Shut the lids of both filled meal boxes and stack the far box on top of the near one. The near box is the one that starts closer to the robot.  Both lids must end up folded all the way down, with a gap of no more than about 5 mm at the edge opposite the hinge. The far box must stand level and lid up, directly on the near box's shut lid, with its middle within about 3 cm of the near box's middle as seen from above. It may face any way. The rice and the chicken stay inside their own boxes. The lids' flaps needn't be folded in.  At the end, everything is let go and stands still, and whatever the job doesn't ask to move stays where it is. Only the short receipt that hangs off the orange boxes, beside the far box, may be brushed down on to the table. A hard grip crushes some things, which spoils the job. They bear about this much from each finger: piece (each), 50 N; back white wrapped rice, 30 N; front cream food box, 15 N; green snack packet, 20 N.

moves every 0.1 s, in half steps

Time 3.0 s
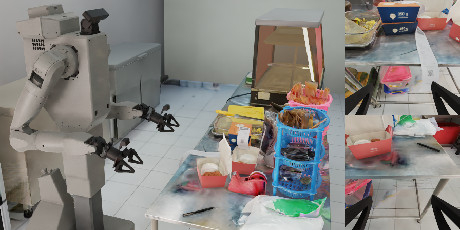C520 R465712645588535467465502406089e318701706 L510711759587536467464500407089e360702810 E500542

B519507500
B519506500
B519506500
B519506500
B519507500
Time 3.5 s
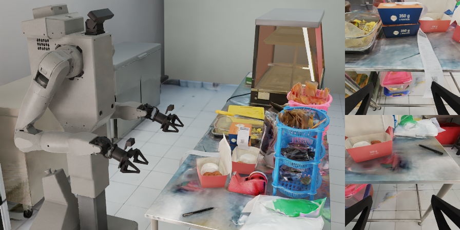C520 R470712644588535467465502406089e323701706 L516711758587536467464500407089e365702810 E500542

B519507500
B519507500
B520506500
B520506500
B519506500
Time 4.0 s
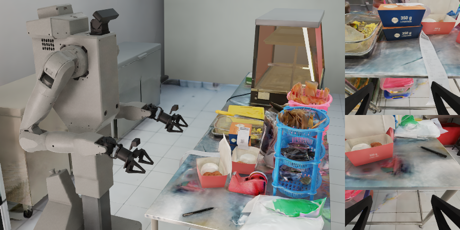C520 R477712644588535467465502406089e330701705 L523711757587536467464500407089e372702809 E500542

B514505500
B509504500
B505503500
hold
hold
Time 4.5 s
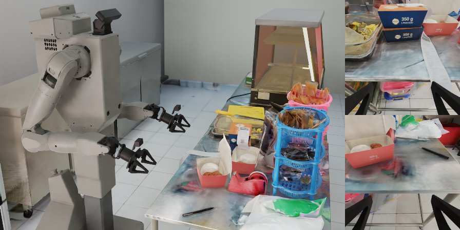C520 R480712643588535467465502406089e333701705 L525711757587536467464500407089e375702809 E500542

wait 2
R519488503493486505493
R537474507487472510493
R552458501480464510485
R543458496483472505488
R549454500480466508495
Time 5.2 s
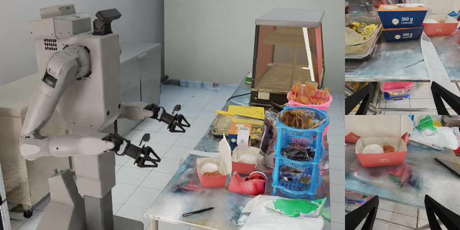C520 R488706645591539484486490401069e337704683 L525711757587536467464500407089e375702809 E500542

R563452512476454516489
R574446514471442518489e574484296
R589430501464438518483e601466266
R597430500461432522490e627444251
R608430507458424525485e652420244
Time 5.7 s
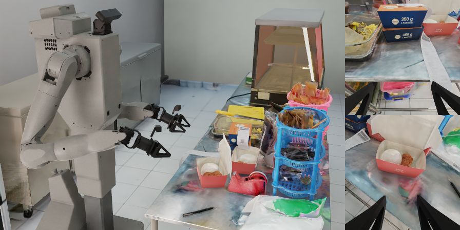C520 R501698650588547508521477405044e349702655 L525711757587536467464500407089e375702809 E500542

R617428503455418527490e680396243
R630426498452412530486e707372248
R643422497447404534492e739352257
R659420495441396536488e773332271
R657422489441398536492e773330294
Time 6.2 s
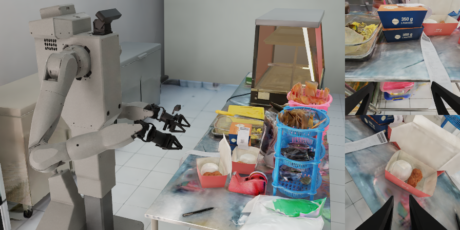C520 R512693655581553525546470416023e365696635 L525711757587536467464500407089e375702809 E500542

R656422481438398538500e775326315
R654426475438400538493e777324336
R655426468436400538493e780320354
R656426464434400539500e785316374
R656426459434402539500e787314393
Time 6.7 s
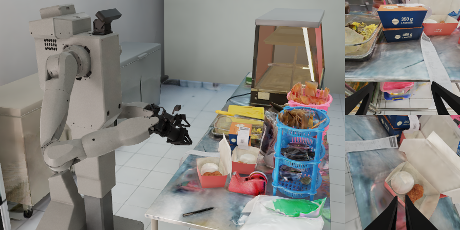C520 R525689661569560540568465436011e385688624 L525711757587536467464500407089e375702809 E500542

R660424458432400540496e795308413
R656424455431402538500e789308430
R676418456424392541500e821290458
R678416455424390541496e822284477
R679414457424390541500e823278496
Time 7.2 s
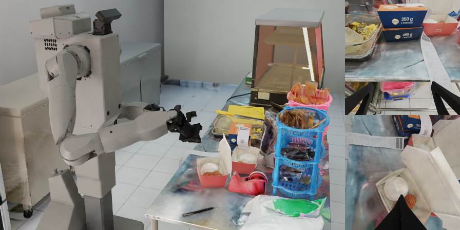C520 R537687662554569548583463459000e404679619 L525711757587536467464500407089e375702809 E500542

R658418454429402539500e791292501
R639420449432414536500e757306501
R620422444439426531500e722322502
R602426442444438527500e689340504
R584430445451448522500e657360504
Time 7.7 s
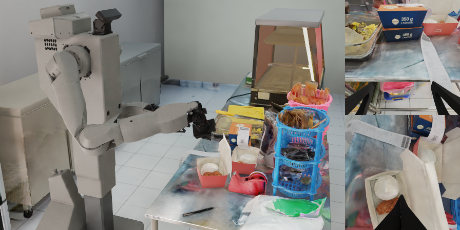C520 R548684662536580548593466486000e424667619 L525711757587536467464500407089e375702809 E500542

R568436449459460516500e626382504
R553446455467470513500e597406505
R538454466478480509500e566432504
R526466479486490503500e538458502
R512482493
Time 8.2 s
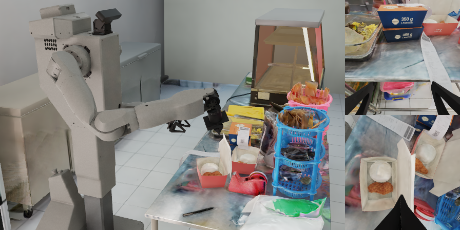C520 R556676656523589539596472506000e439654619 L525711757587536467464500407089e375702809 E500542

hold
R496512501
R498508501
hold
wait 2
R530502495500502504500
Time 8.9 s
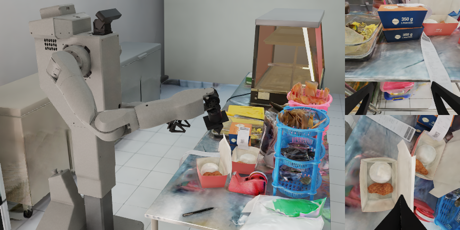C520 R556677656523589539596473506000e441653621 L525711757587536467464500407089e375702809 E500542

R561504491501502508500
R579526494500502511500
R583534503500500511500
R534556510499498509500e541486537
R487570510500500506500e494514500
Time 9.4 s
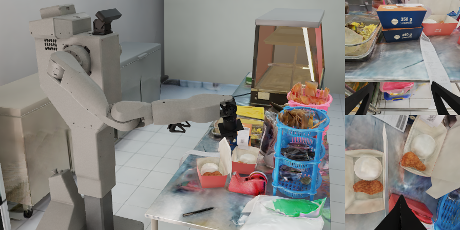C520 R570686656516591538598480506000e452648630 L525711757587536466464500407089e375702809 E500542

R435550498
R406532481
R399530477
R406538479
R421558490
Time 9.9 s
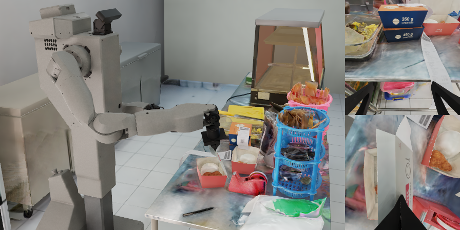C520 R550696653515592537598482505000e435657619 L525711758587536467464500407089e375702809 E500542

R431576495e434526468
R451578502e453524484
R463572500
R484550502
R490538502
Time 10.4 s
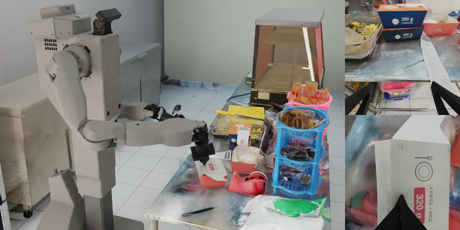C520 R540713653514591538598483505000e425663615 L525711757587536467464500407089e375702809 E500542

R500514500
R502504499
hold
hold
R517478515500500500514
R531456529500500500506
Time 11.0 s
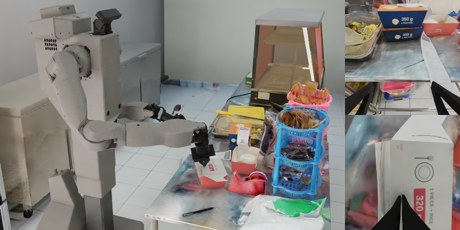C520 R540714653513591538599484505002e425663616 L525711757587536467464500407089e375702809 E500542

R561448562499510498508
R581452584501520497500
R590472602502526499512
R590486602503528501509
R588492600502530499513
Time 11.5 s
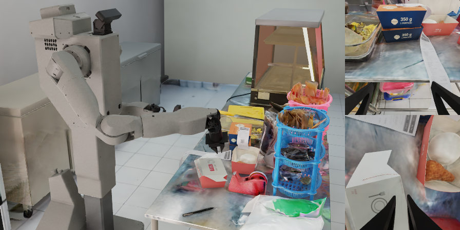C520 R561705671523591534597483482019e442662630 L525711757587536466464500407089e375702809 E500542

R585498597501530502509
R565498582501524502509
R552496565501518502505
R528492538502508499500
R512492508
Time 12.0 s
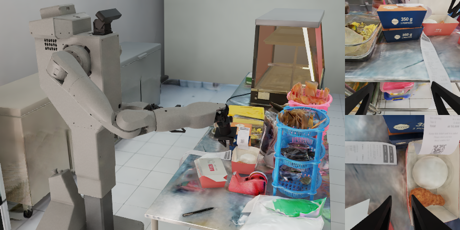C520 R573706688526591531593485467029e454662645 L525711757587536466464500407089e375702809 E500542

R500500494
R499500492
R500498496
hold
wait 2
R520510512511498496500
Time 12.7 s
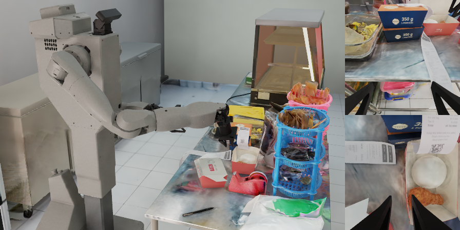C520 R575705687527591532593484467029e455662646 L525711757587536467464500407089e375702809 E500542

R541518522524496490500
R553528531532494489500
R549538547536492492500
R551538553536492492500
R553532552535492490500
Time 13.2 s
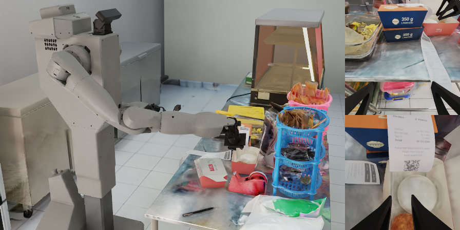C520 R587713692533575557593484467029e461661659 L525711757587536467464500407089e375702809 E500542

R540518553523494493500
R531496557511498496500
R520466544
R510452526
R507460517
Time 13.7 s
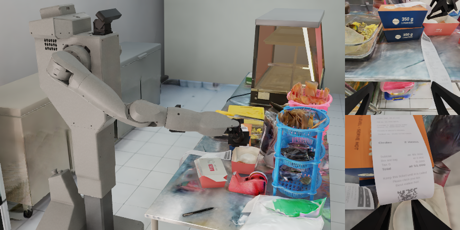C520 R593710703534570563593484467029e466657668 L525711758587536467464500407089e375702809 E500542

R507472512
R498488494
R489494472
R468496452487500505500
R450500438472504511500
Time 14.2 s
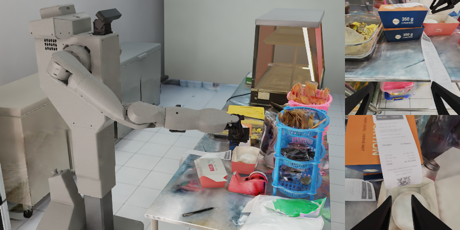C520 R590706697533574558593484467029e464658662 L525711758587536467464500407089e375702809 E500542

R435500438462504513500
R433496445459504512500
R444492456465504509500
R454492465471502509500
R474494484485500506500
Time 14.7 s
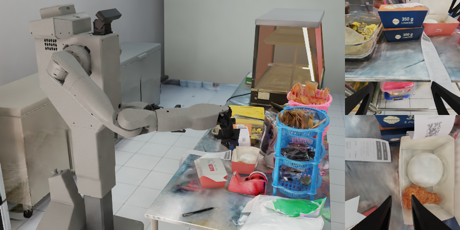C520 R576707684526591532593485468029e455661646 L525711758587536467464500407089e375702809 E500542

R493494498
R501494504
R501496504
R501496504
R501496504
R500498504
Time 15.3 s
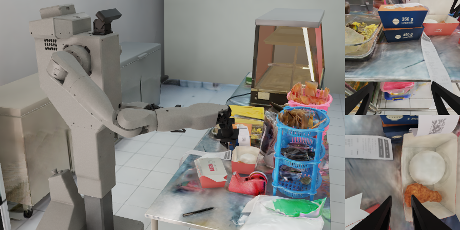C520 R575707684525592531594485468029e455660645 L525711758587536467464500407089e375702809 E500542

hold
hold
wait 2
R508522514
R518542529
R520556535500500500494
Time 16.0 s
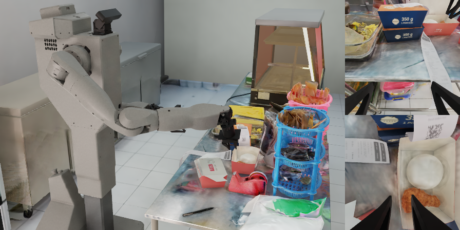C520 R578708686527591531593484468029e457660648 L525711757587536467464500407089e375702809 E500542

R515562533500498500494
R509562522499498503490
R508556514499500503494
R507530508500502500489
R503512501500502500490
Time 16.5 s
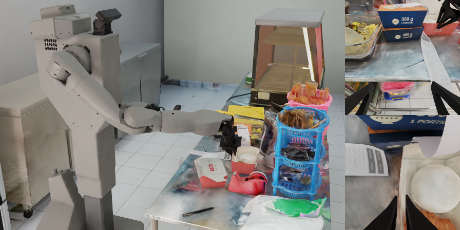C520 R581721693526591532594484469012e460662658 L525711757587536467464500407089e375702809 E500542

R499504498498500501493
R497504497499500503496
R497502497
R497504497
R499504496
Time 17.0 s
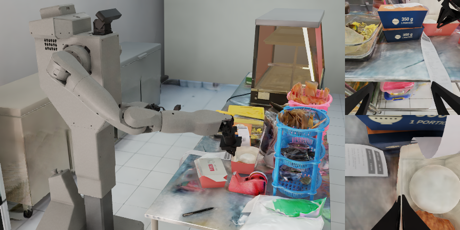C520 R581721693526591532594484469002e460662657 L525711757587536467464500407089e375702809 E500542

R500502500500500500504
R501490487
R500480474
R496480458
R496480448
R501446465
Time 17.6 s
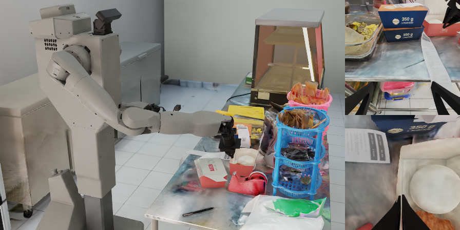C520 R577720686523592531594487469002e458662653 L525711758587536467464500407089e375702809 E500542

R506410487
R515380500502498493500
R520362507501498491500
R507382497501498491500
R492410486502498493500
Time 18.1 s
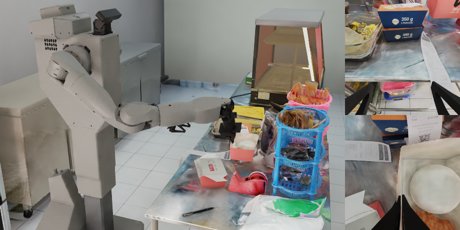C520 R577697685524592531594486470002e458656646 L525711757587536467464500407089e375702809 E500542

R491456484
R500484485
R506492498
R507488506
R508484510
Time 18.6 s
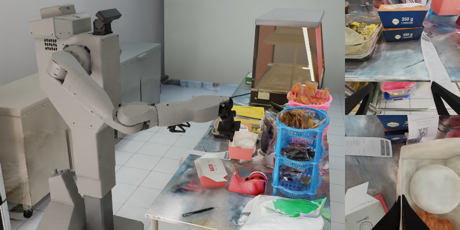C520 R575696681524592531594486469002e457655642 L525711757587536467464500407089e375702809 E500542

R507486508
R506488504
R504492499
R501496497
hold
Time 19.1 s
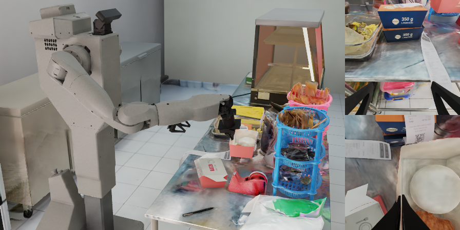C520 R576694682525592531594485469002e457655642 L525711757587536467464500407089e375702809 E500542

hold
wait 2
R479502485500494500500
R456502470500488500500
R423504447498482501500
R405512423498480501500
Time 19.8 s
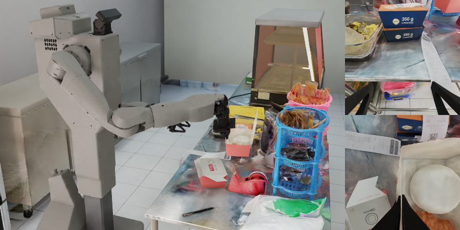C520 R569692680523591534596483478002e452656636 L525711758587536467464500407089e375702809 E500542

R393514415499476503500
R391512414499476503500
R393510420499476503500
R395508425499476503500
R416528439499482503500
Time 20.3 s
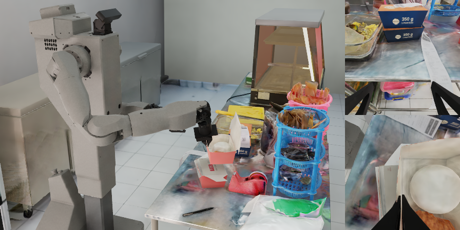C520 R541694659514592538599484502002e430658615 L525711758587536467464500407089e375702809 E500542

R434544453499488503500
R458556476
R472558490
R488546498
R494536500
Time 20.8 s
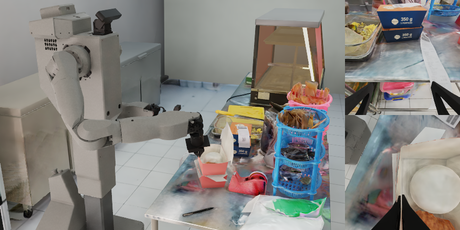C520 R533704654512592538599485506002e421661611 L525711757587536466464500407089e375702809 E500542

R499520498500502500523e496498495
R498518501500502500523e496496495
R492514497499500503514
R491514495
R491514495
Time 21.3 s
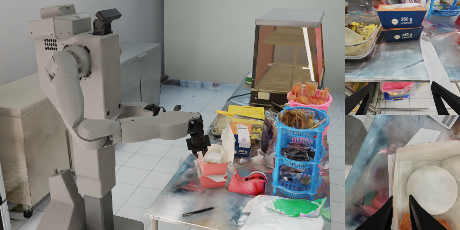C520 R535704655515591539598482505023e421660611 L525711757587536466464500407089e375702809 E500542

R492514497
R493512499
R495508498
R497504499
hold
R495472487
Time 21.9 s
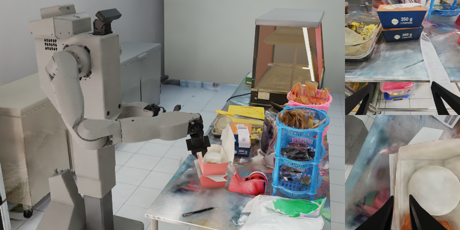C520 R535705655514591538598483505023e421660611 L525711757587536466464500407089e375702809 E500542

R490442474
R504404477500500494494
R526370485500502485494
R541356501501500480488
R544362513501498482492
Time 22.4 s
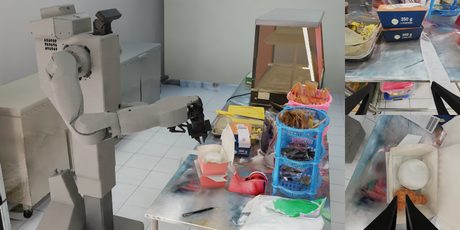C520 R537681650520590538597477504010e423652607 L525711757587536466464500407089e375702809 E500542

R565382517501498487494
R585396520501498491500
R588424516502500495496e581448530
R576446517e570450528
R542472509
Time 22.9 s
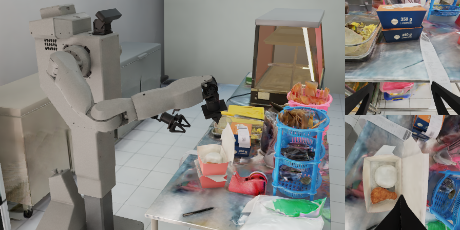C520 R553662653523589539596473505000e438641612 L525711757587536466464500407089e375702809 E500542

R516488502
R502502499500500500504
hold
hold
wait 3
R536500499500500504500
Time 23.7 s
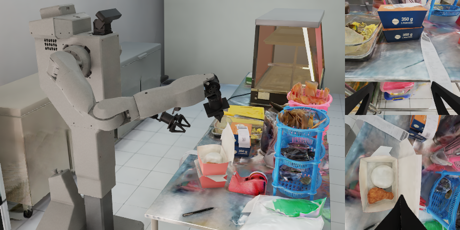C520 R556661653524589539596472505000e442640614 L525711757587536467464500407089e375702809 E500542

R573502495499500509500
R595524501498500512500
R598530514499498509500
R540552514499498509500
R484570509499500509500e492514497
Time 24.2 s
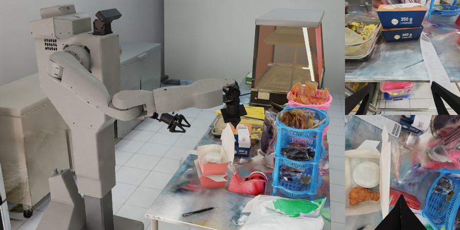C520 R573667652517591538598479505000e456635627 L525711757587536466464500407089e375702809 E500542

R427556495e438526441
R398526476
R391518470
R394532475e399526424
R411562488
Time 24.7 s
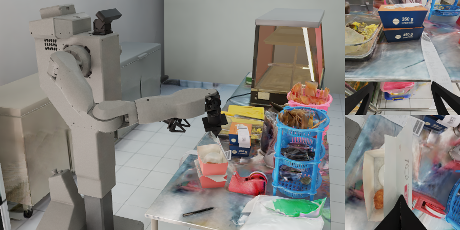C520 R550678651515591538598481506000e437643612 L525711758587536467464500407089e375702809 E500542

R427586490
R451592500
R465582503
R488552503
R497532503
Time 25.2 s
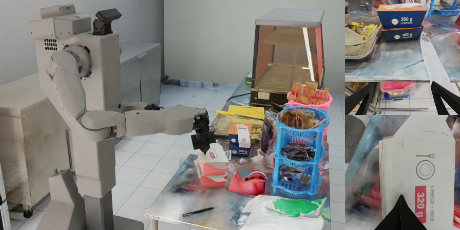C520 R540697650513591538599484505000e426650608 L525711757587536466464500407089e375702809 E500542

R502514499
R503504501
hold
hold
R500466500500500500514
R500428500500500500509
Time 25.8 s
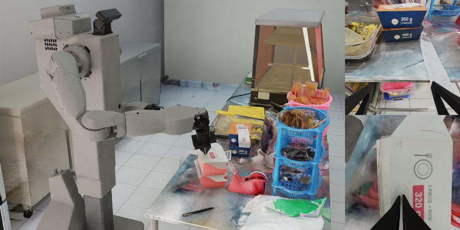C520 R540697650514591538598483505003e426650608 L525711757587536466464500407089e375702809 E500542

R481398486501496491533
R475370471502496478527
R462392453499498477539
R457428452499498481526
R471468475501498491513
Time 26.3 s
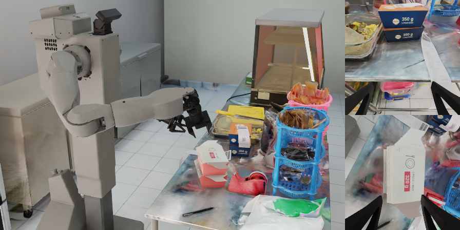C520 R534671644526588539595469508059e417642599 L525711758587536467464500407089e375702809 E500542

R484498493
R497504508
R499500509
R500498504
R501498504
hold
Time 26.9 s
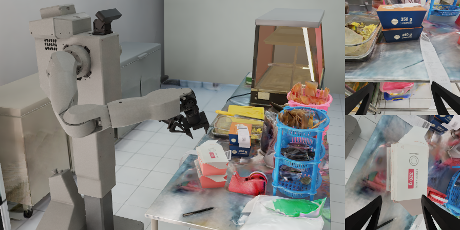C520 R532672642526588539595469508059e414642598 L525711757587536466464500407089e375702809 E500542

hold
hold
hold
hold
hold
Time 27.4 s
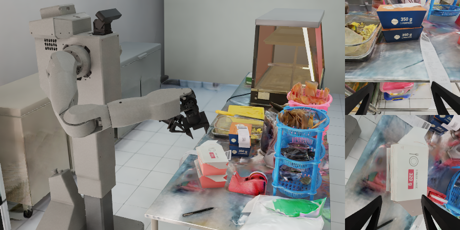C520 R532672643526588539595469508059e414642598 L525711757587536466464500407089e375702809 E500542

hold
hold
hold
hold
hold
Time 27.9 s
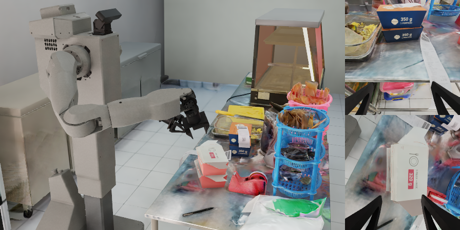C520 R532672643526588539595469508059e414642598 L525711757587536466464500407089e375702809 E500542

hold
hold
hold
hold
hold
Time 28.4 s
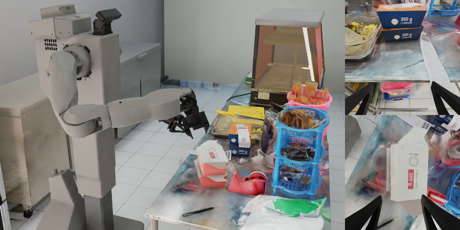C520 R532672643526588539595469508059e414642598 L525711757587536466464500407089e375702809 E500542

done
